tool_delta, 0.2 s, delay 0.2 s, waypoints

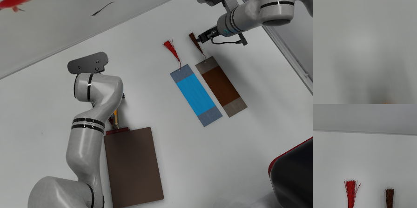R 146 695 416, -22 91 34, 83 0 55, 21. L -144 793 244, -8 97 23, 95 0 32, 8. Camera 806, 0 96 28, 100 0 0

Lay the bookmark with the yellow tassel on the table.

R500500500500500500501 L500516499500500501492
